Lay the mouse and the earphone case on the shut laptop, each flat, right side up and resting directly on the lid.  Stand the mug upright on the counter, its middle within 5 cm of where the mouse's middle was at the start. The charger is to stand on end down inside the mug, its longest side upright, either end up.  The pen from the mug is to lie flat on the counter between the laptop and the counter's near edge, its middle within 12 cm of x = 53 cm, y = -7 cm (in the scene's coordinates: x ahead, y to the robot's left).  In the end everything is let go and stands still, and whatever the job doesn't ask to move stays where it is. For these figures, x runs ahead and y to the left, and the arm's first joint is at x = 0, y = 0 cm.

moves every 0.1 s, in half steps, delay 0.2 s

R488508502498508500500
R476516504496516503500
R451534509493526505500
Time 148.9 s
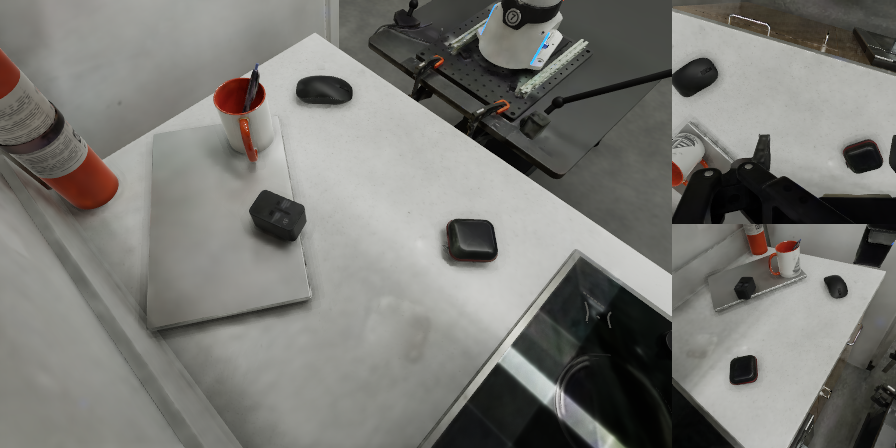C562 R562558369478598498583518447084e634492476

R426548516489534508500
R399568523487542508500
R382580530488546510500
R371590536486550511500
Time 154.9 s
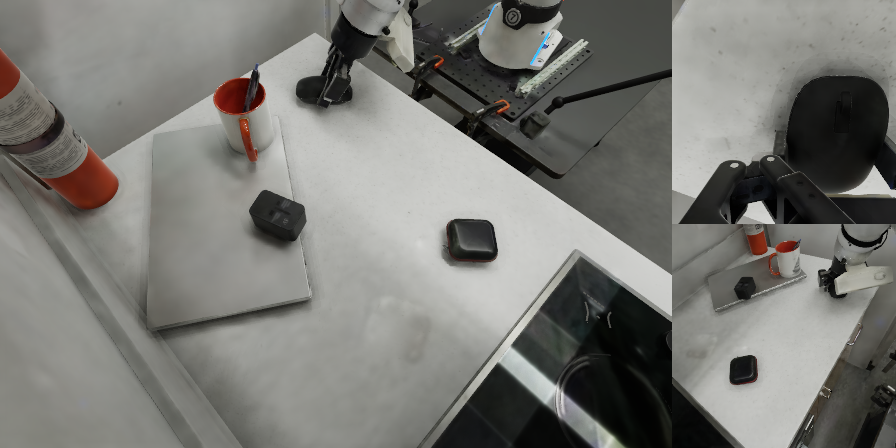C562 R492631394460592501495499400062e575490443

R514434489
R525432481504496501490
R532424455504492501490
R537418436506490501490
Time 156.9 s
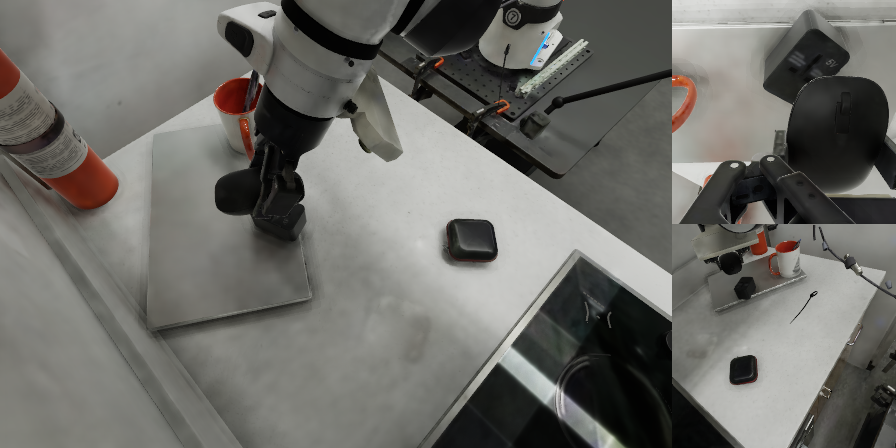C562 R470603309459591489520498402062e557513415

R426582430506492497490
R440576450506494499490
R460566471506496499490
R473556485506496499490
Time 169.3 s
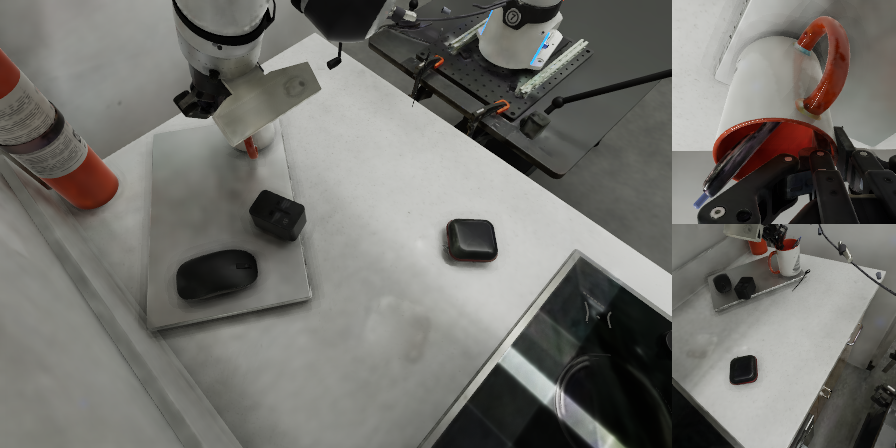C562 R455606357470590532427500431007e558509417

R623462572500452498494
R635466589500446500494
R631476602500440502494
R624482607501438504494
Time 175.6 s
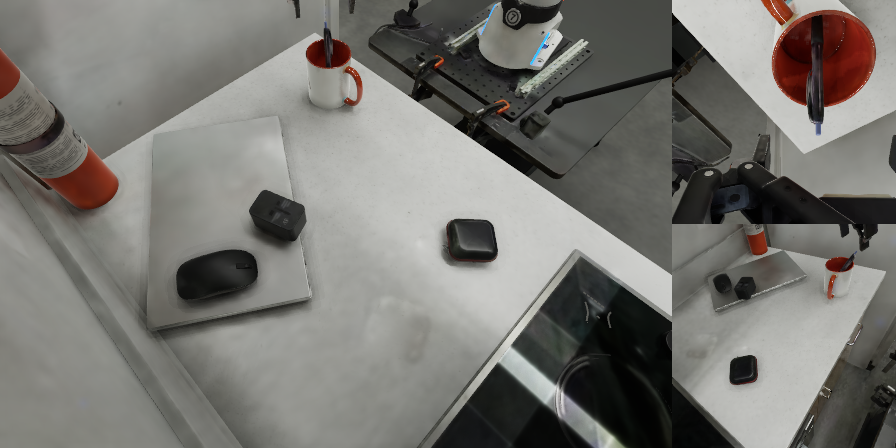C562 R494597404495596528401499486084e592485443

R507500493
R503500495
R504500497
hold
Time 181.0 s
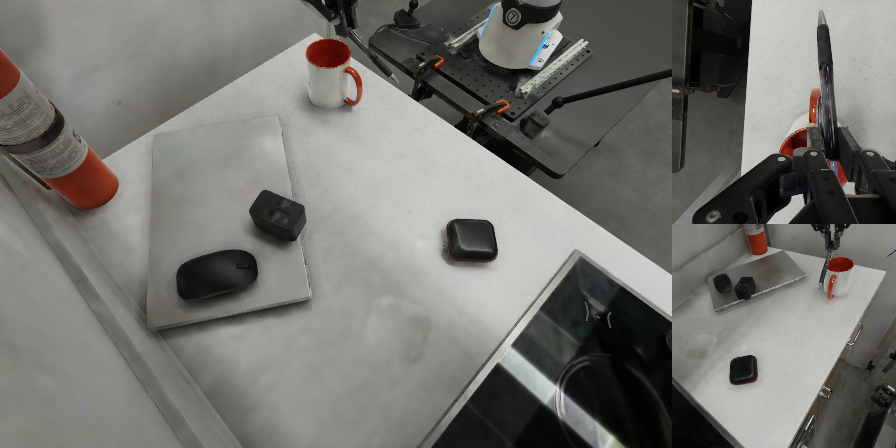C562 R503594382526597501443516419014e583488439

R448612418468434457490
R448606428470442461490
R450598438471448463490
R457580447476456468490
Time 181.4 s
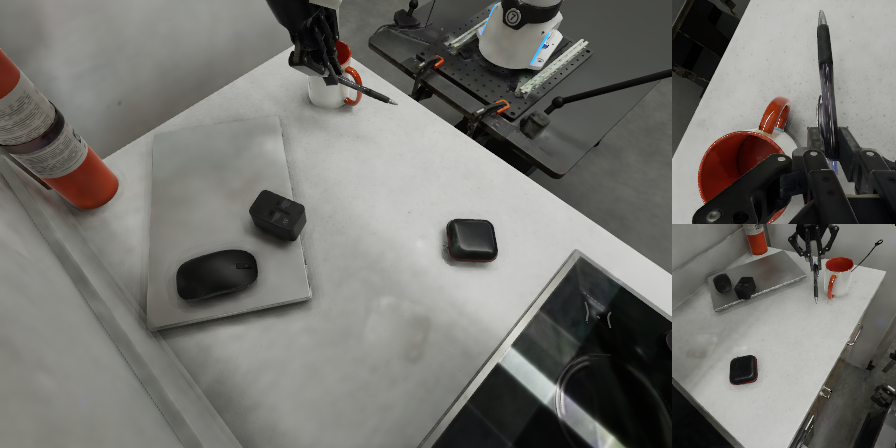C562 R497610374541591501475512404014e564499431

R465566454476464472490
R475550462481472477490
R484542468484478481490
R491536475489484484490
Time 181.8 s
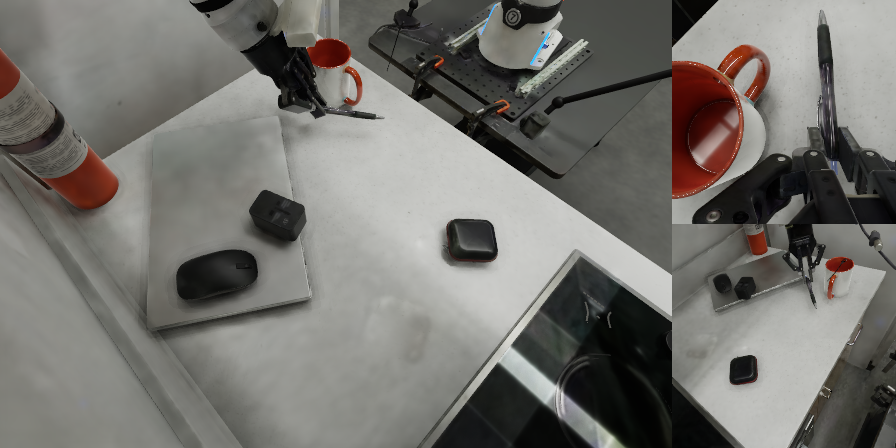C562 R492621370551586502495505400014e551511426

R496534478493490487490
R501530482494494491490
R503528483496496491490
R503524485497496493490
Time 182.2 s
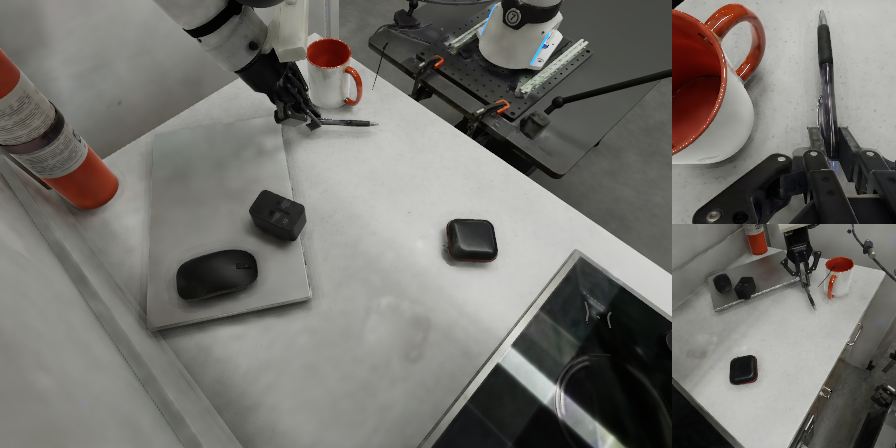C562 R490626369554584502501502400014e547517424

R501522484497498493490
R501518484497498494490
R501516484497498494490
R501512484497498494490
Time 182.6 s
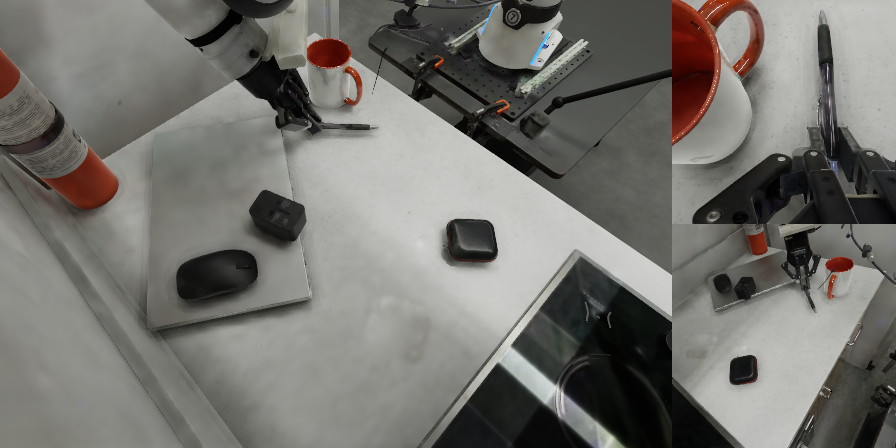C562 R491628369554584502501502400014e546518424

R499512484497498494490
R499510484497498494490
R501510484497498494490
R501510486497498494490
R502506491497498494490
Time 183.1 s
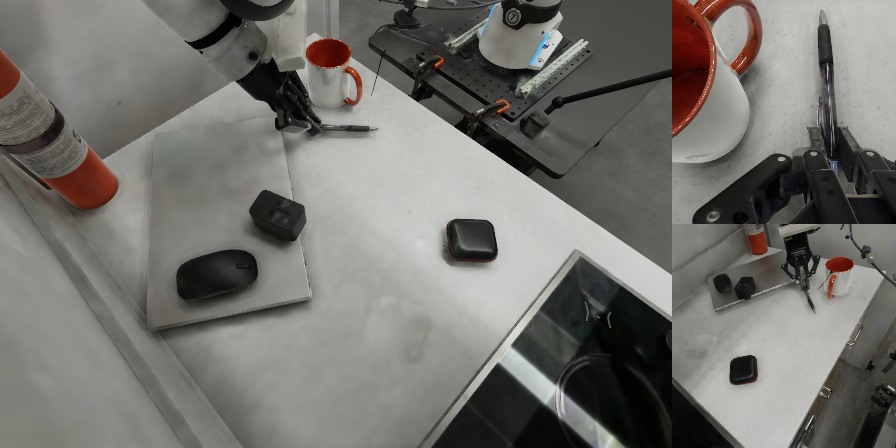C562 R490629368554584502501501400014e545519423

R501502496
hold
R502494500
R504494499
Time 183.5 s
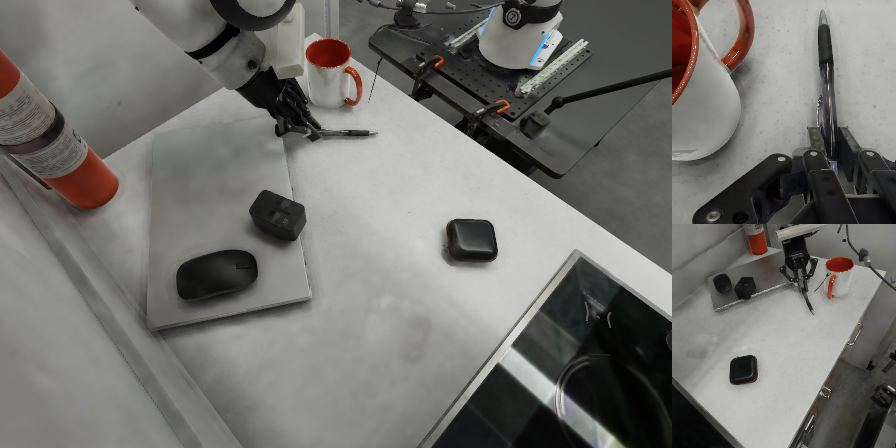C562 R490630367556583502502501400014e544521423

R504496499
R504496499
R504498499
R504498501
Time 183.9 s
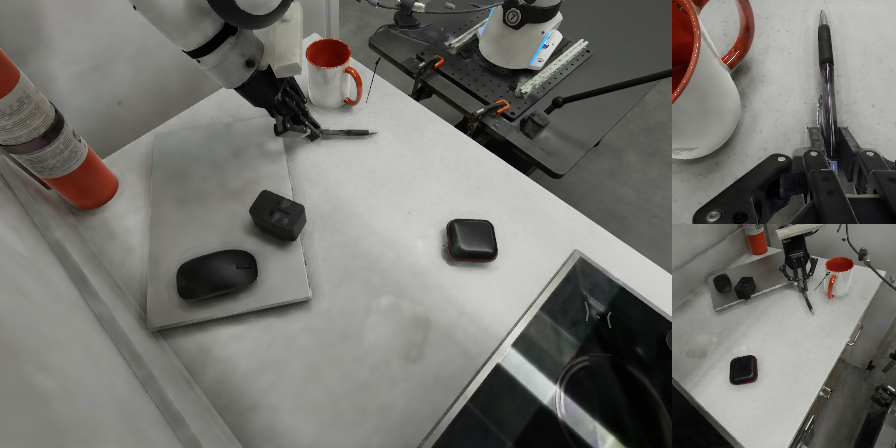C562 R490630367557582501502500400014e544521423

R504498501
R502498502
R502498502
R503498504
R503498504
R503498504
R503498504
R503498504
R503500504
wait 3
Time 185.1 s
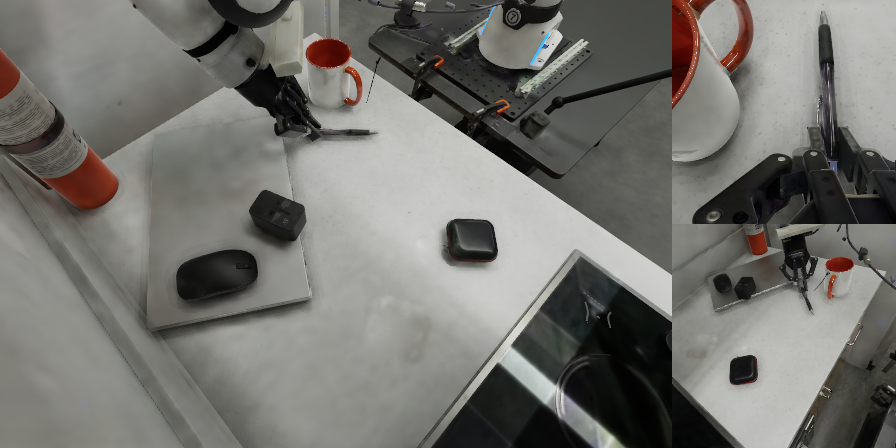C562 R491629367557582501502500400014e544521423

hold
hold
hold
R498502498500500502520
R498502498500500502520
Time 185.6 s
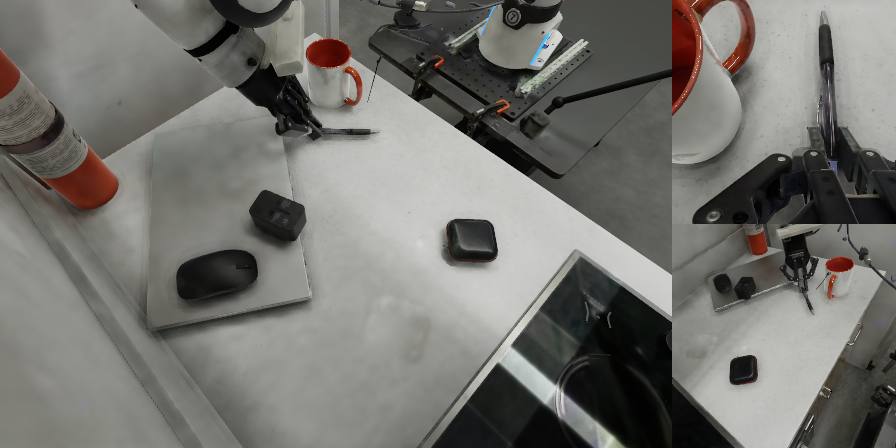C562 R491629367557582501502500400014e544521423

R498502498500500502520
R498502498500500502512
hold
hold
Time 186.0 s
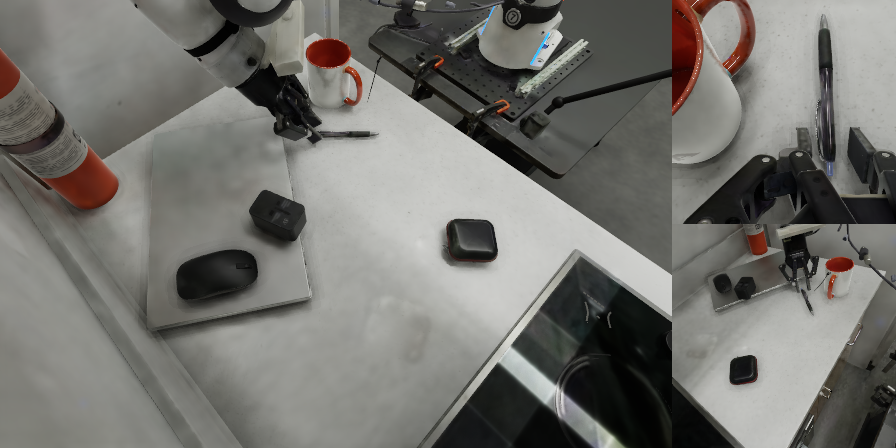C562 R491629367557582501502500400034e544521423

hold
hold
hold
hold
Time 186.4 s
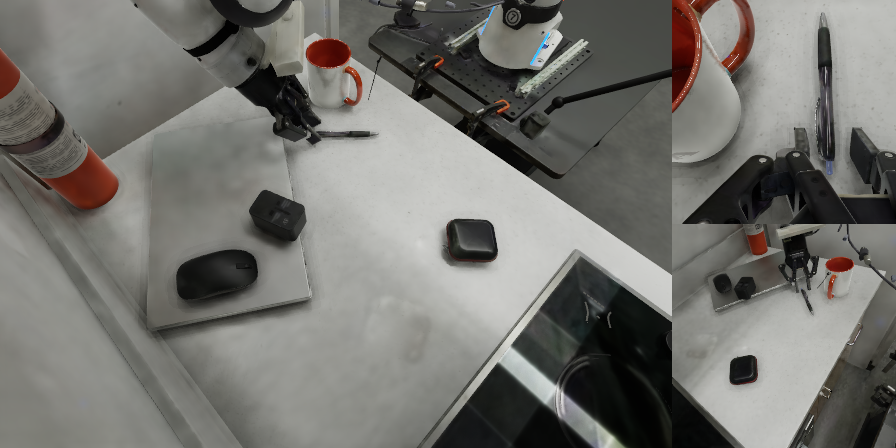C562 R491629367556583501502500400034e544521423

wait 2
R494482501
R490464502
R487452498
R487446494
R493446475502500500500
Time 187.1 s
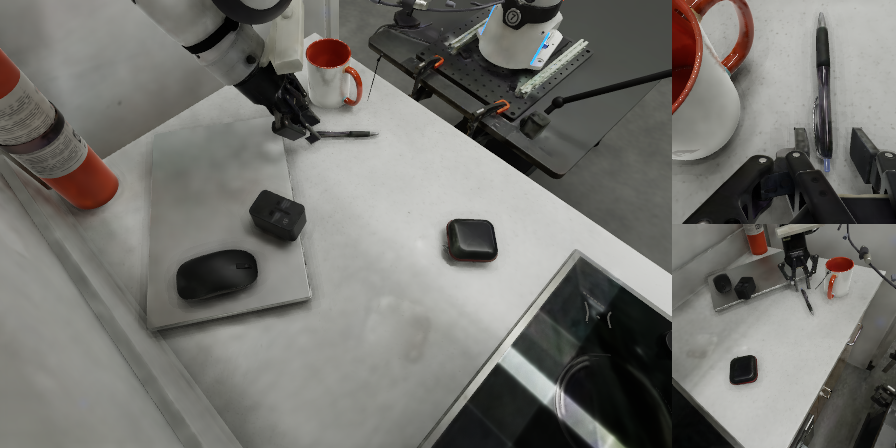C562 R490627366555584501502500400034e545520423

R500450455502502502500
R517452426503504504540
R531452403503504506540
R552452378503506507540
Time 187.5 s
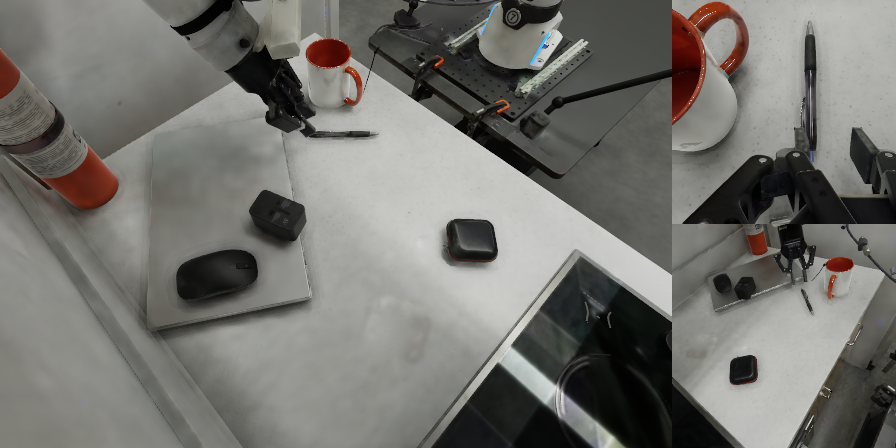C562 R489620362552585501502499400036e547517422

R568452363502506510538
R586460360500508510530
R597466364500508512521
R614478379500510512512
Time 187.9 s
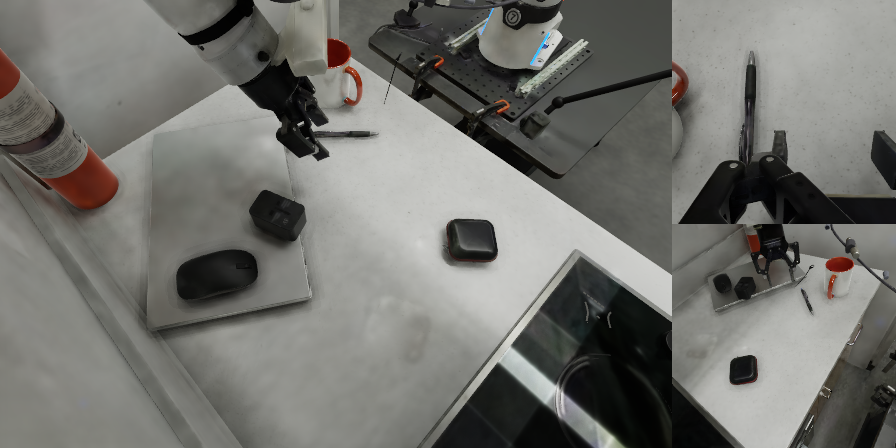C562 R498613343547588501502500400072e553515417

R626486391500510510500
R639496407500510510500
R646500420502510510500
R649510436502510510500
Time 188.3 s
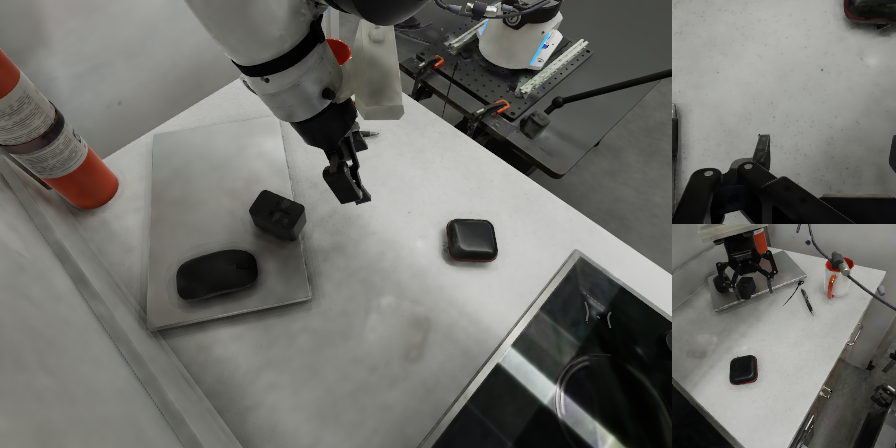C562 R516611324541591500500500400084e561510412

R651514445502510510500
R637520462500508510500
R623524475500508508500
R597526488501508506500
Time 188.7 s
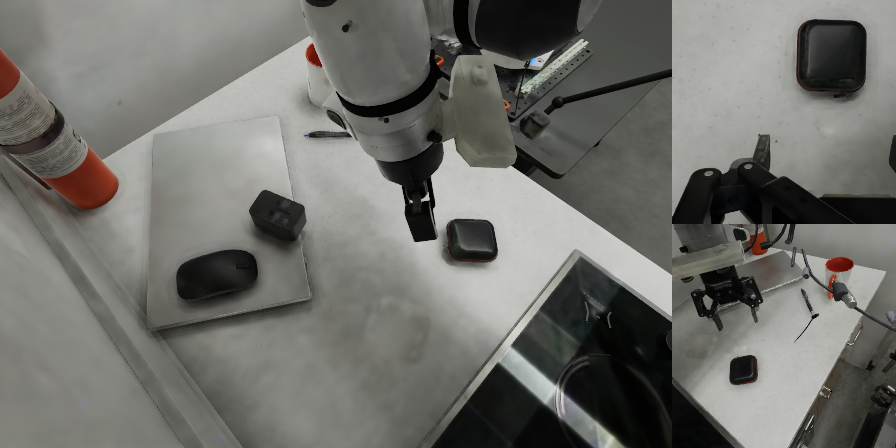C562 R538613313535594499498500400084e571505410

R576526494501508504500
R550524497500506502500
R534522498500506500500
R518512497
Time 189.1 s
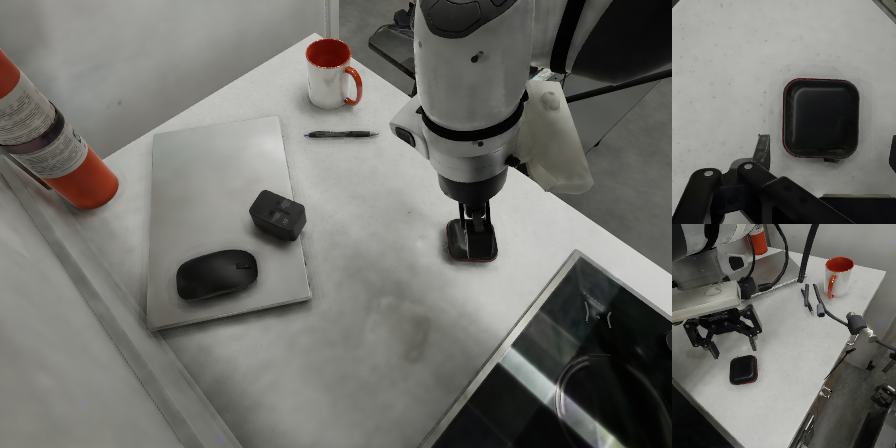C562 R551618312531595499497500400084e576502410

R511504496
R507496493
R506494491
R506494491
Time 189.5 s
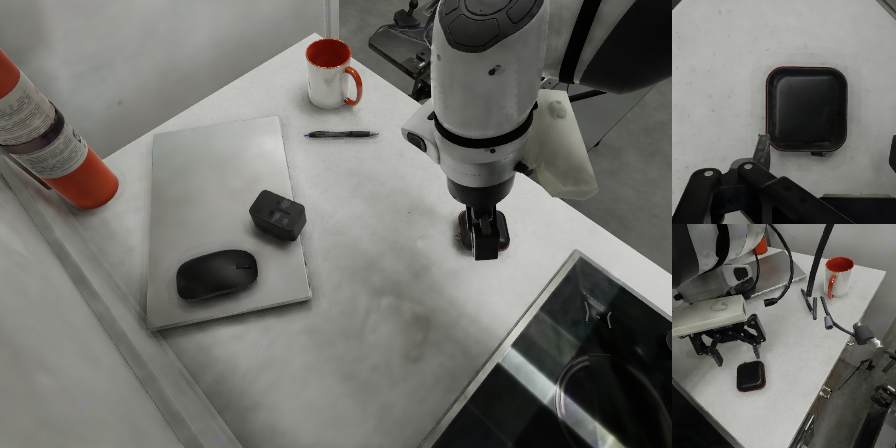C562 R552621312531595499496500400084e577502409

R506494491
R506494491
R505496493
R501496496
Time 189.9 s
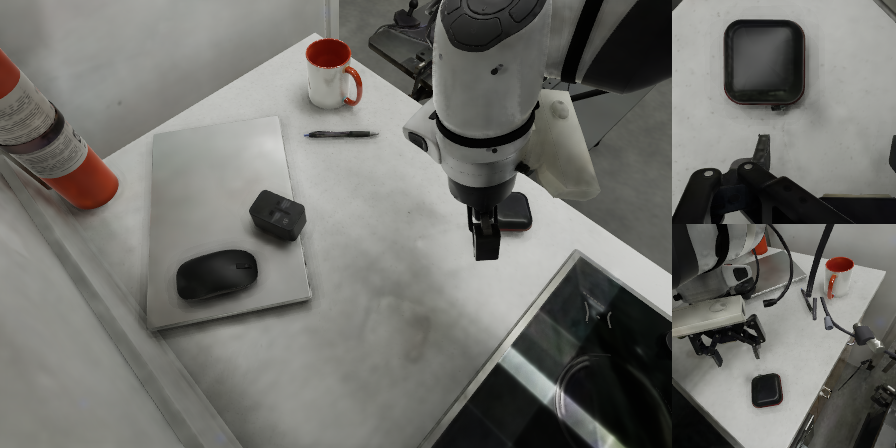C562 R553620312531595499495501400084e577501410

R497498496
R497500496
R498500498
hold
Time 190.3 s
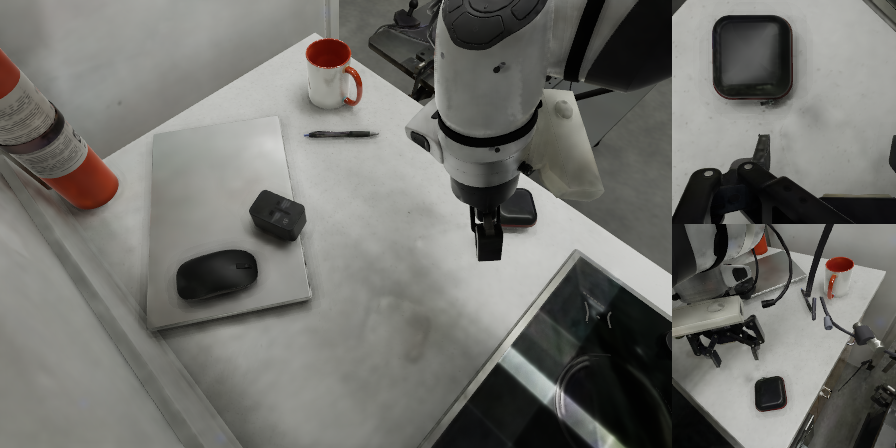C562 R553620312532595498494500400084e577501410

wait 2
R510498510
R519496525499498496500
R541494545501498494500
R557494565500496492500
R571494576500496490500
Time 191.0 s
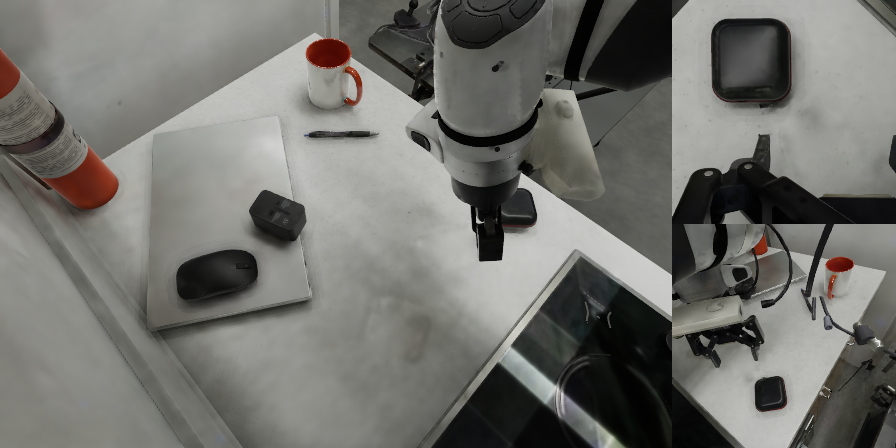C562 R555619312533594498493500400084e578500411

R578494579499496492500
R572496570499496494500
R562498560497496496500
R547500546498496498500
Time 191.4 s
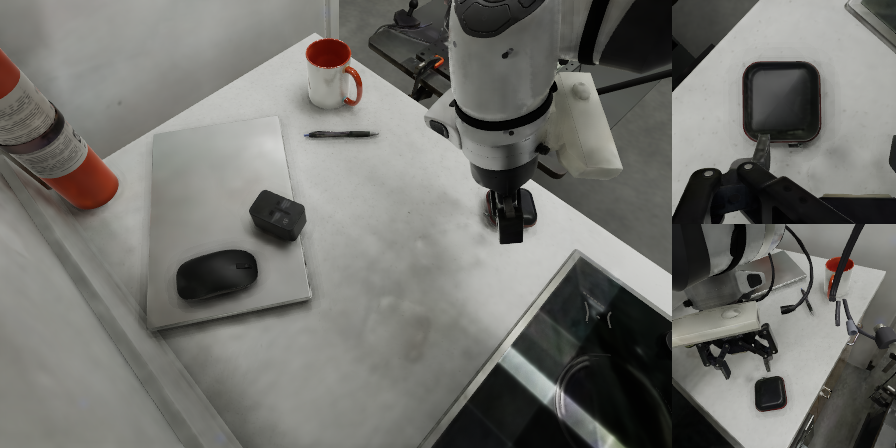C562 R566619320539592499494502400084e581497415

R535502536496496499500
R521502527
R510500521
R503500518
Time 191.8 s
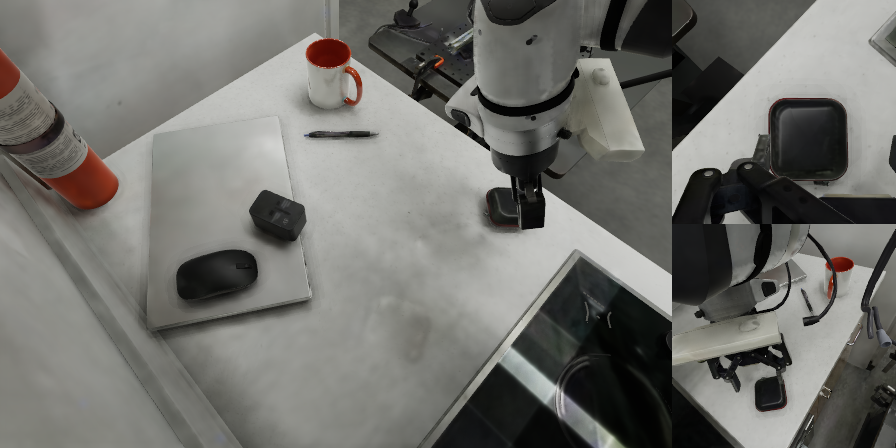C562 R572619324541591499494501400084e584494418

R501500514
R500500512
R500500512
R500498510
